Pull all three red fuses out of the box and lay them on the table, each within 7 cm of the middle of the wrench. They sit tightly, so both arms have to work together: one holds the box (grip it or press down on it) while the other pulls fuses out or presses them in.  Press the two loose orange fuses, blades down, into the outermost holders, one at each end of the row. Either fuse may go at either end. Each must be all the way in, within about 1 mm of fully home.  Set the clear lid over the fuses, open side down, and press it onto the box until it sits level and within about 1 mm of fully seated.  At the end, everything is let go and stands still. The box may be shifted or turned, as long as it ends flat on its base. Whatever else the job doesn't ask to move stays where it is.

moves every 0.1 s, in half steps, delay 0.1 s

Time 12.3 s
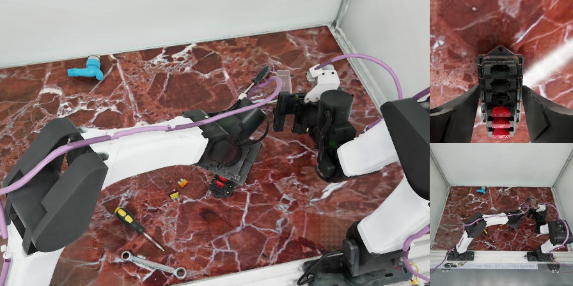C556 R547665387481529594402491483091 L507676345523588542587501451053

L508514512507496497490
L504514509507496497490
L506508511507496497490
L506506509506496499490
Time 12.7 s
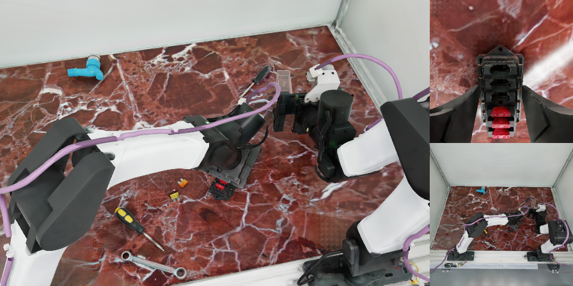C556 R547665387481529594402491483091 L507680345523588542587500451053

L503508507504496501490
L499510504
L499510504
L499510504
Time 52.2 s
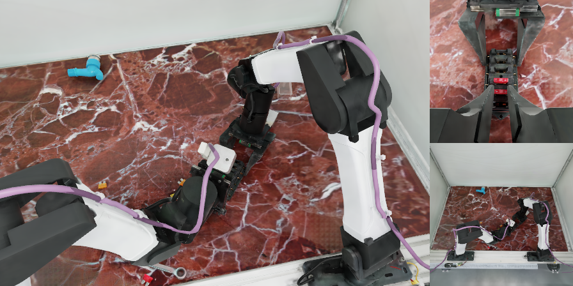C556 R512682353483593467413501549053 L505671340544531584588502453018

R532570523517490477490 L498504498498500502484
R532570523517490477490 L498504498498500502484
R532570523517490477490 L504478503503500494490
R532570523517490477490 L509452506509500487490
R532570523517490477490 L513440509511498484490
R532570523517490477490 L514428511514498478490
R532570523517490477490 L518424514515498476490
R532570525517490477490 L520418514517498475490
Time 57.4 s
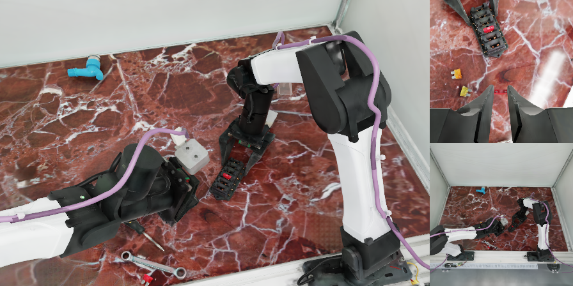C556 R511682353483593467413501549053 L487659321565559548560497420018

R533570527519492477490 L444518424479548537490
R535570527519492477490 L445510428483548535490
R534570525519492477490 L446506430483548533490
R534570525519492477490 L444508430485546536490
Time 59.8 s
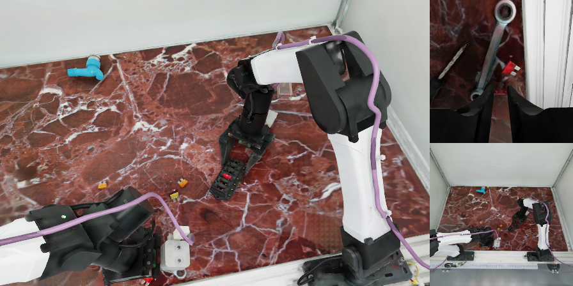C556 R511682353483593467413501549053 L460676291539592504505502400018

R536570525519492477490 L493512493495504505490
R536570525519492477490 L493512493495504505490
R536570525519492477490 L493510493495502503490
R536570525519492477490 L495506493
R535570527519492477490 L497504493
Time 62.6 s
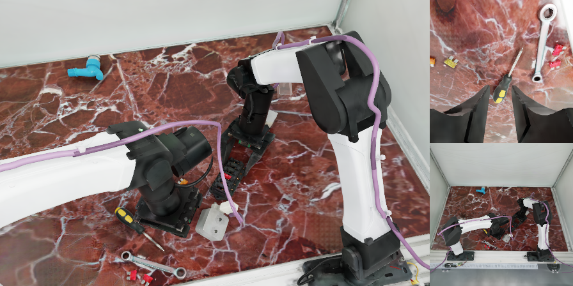C556 R511682353483593467413501549053 L472662315511599493460498408028

R534570525519492477490 L504486574511534525500
R536570525519492477490 L501486576513536529500
R535570527519492477490 L501484567511530525500
R534570525519492477490 L505504570514530523500
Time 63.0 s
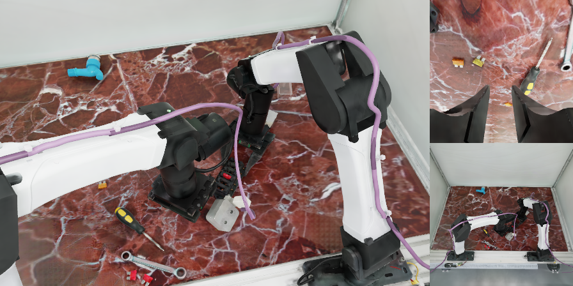C556 R511682353483593467413501549053 L477662326503600498446500416028

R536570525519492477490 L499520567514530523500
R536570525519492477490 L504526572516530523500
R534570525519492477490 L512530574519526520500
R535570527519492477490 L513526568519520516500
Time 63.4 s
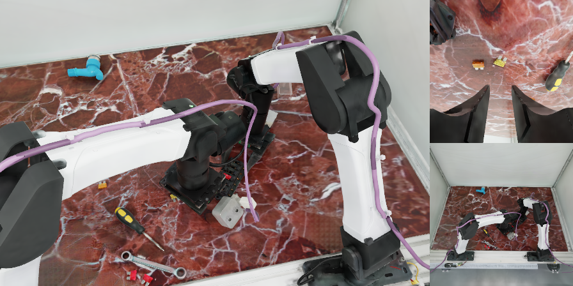C556 R511682353483593467413501549053 L479668333494600502436497423028

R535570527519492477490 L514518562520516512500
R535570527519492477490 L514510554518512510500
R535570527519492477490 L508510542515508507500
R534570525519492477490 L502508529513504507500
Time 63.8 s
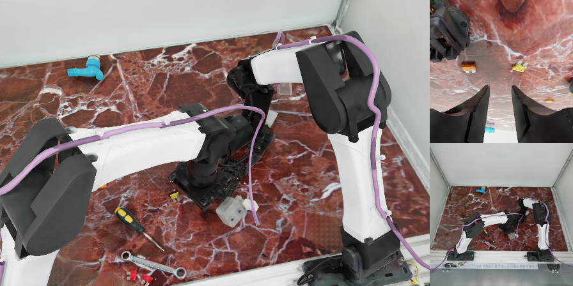C556 R511682353483593467413501549053 L482673339491599507432499427028

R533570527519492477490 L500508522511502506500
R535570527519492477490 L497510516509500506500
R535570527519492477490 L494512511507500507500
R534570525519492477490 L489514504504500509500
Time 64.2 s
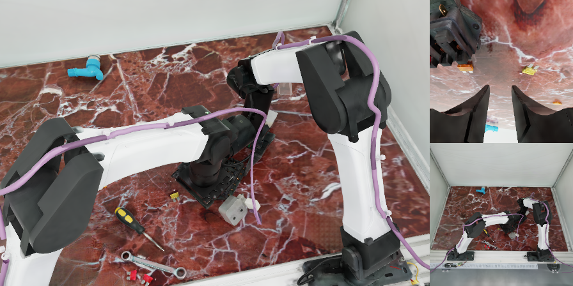C556 R511682353483593467413501549053 L483674341492599510432502427028

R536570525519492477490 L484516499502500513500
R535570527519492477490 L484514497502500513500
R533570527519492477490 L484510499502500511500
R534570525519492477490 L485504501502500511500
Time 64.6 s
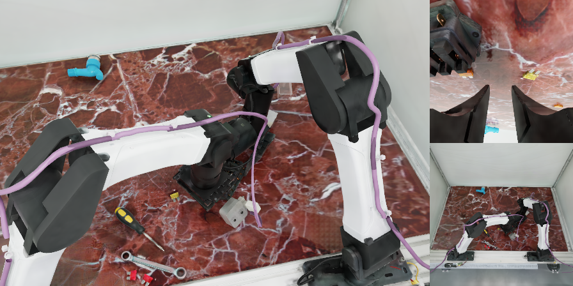C556 R511682353483593467413501549053 L483676340491599510431501427028

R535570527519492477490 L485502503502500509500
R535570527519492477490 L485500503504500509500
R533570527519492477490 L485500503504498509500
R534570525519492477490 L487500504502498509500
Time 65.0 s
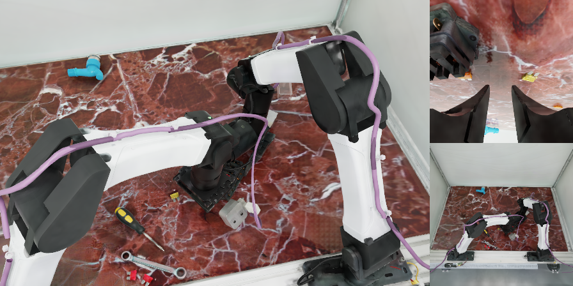C556 R511682353483593467413501549053 L483676340490599511431501428028

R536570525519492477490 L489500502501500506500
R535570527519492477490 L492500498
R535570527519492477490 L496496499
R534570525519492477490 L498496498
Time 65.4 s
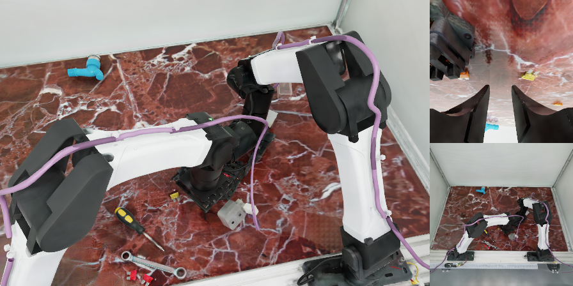C556 R511682353483593467413501549053 L481677341487599511431499428028

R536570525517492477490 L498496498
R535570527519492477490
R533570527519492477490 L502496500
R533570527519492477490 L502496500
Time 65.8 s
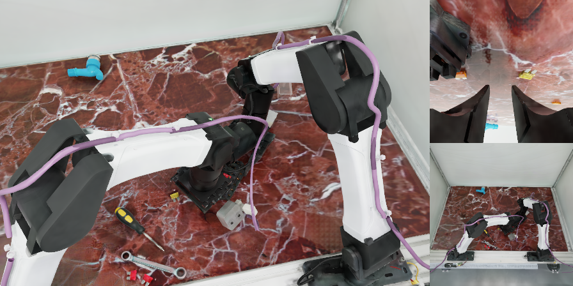C556 R511682353483593467413501549053 L481677340486598511431498428028

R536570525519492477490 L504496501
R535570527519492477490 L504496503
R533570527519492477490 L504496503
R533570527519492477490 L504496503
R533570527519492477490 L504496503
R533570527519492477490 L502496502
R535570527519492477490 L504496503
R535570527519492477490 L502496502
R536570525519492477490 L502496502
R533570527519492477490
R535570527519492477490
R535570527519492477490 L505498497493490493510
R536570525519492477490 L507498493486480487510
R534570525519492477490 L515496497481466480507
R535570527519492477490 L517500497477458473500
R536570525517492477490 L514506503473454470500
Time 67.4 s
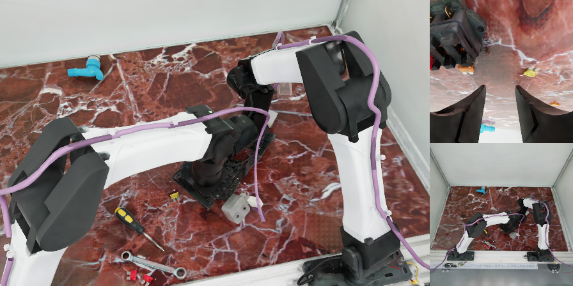C556 R511682353483593467413501549053 L484674341492599508436502423037

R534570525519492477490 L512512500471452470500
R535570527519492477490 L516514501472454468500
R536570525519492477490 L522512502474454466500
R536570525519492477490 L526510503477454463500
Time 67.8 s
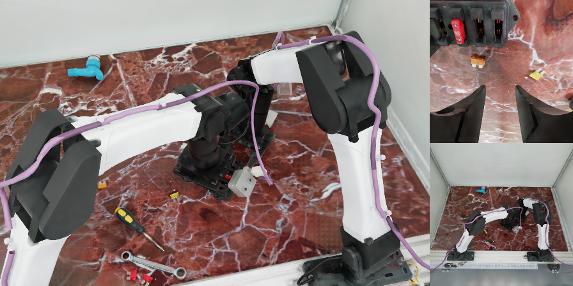C556 R511682353483593467413501549053 L485672344507600499456503410037

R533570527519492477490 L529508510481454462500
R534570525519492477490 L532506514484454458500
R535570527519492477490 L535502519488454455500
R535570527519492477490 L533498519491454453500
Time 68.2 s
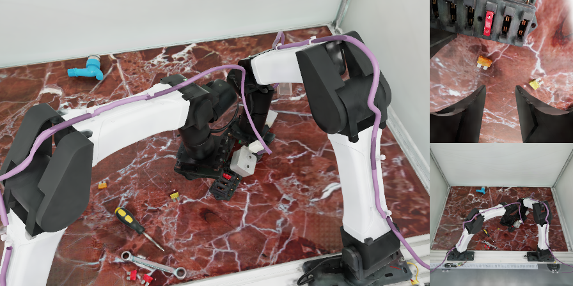C556 R511682353483593467413501549053 L487673346522597496477502403037

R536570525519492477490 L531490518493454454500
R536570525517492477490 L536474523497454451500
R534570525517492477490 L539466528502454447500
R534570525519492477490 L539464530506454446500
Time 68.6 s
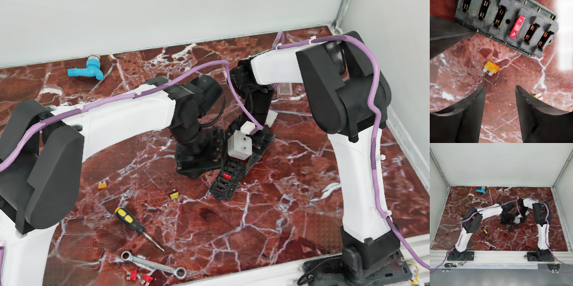C556 R511682353483593467413501549053 L488674347537593500499501400037

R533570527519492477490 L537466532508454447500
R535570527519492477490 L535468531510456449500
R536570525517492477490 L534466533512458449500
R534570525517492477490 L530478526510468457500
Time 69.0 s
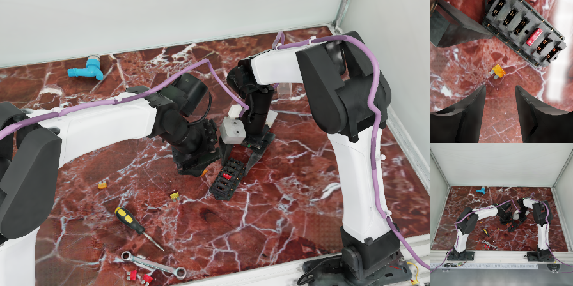C556 R511682353483593467413501549053 L489673348551585512520502402037

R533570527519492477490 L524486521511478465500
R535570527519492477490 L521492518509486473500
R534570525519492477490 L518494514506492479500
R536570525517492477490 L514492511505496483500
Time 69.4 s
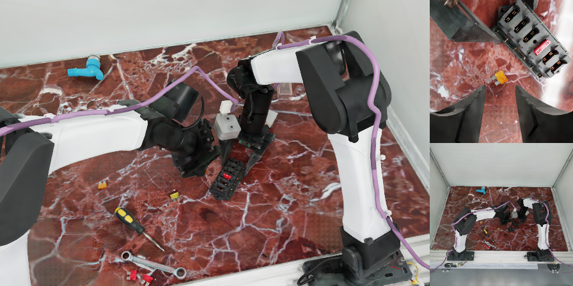C556 R511682353483593467413501549053 L490675349556581519530502405037

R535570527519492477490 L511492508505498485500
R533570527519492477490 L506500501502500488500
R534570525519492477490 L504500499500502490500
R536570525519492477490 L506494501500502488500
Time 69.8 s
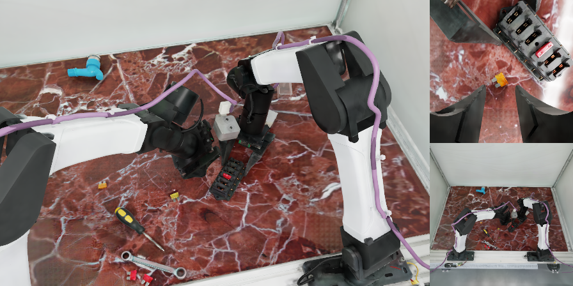C556 R511682353483593467413501549053 L490676349556580520531502405037

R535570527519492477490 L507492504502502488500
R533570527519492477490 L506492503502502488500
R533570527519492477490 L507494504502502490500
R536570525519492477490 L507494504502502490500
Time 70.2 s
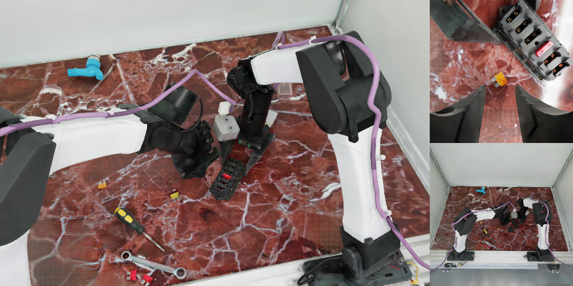C556 R511682353483593467413501549053 L490676349557580519530501405037

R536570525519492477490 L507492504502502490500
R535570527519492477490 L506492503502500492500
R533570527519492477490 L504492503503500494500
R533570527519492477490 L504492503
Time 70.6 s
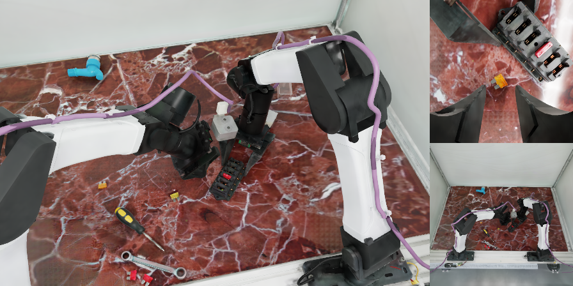C556 R511682353483593467413501549053 L491676349560578519530500405037

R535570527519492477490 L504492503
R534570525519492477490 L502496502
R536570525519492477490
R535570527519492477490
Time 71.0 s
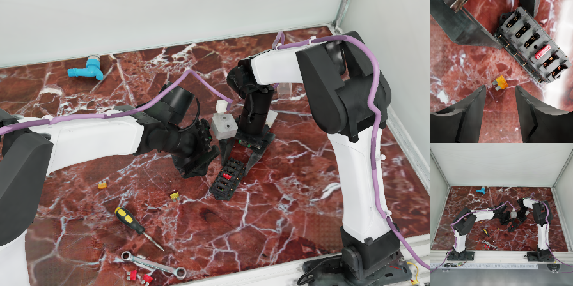C556 R511682353483593467413501549053 L491675350561577520530501405037

R534570525519492477490
R521544516511494486490
R509518508505498493490
R500498500500500500490
R502478498
R505458497500498498490
R531456500505502497490 L491506486494512511500
R557452501509506498490 L483510474488524522500
R578462499510512500490 L483506474488538532500
R590476497510514500490 L486508479487546536500
R567498503510510500490 L484520477488552542500
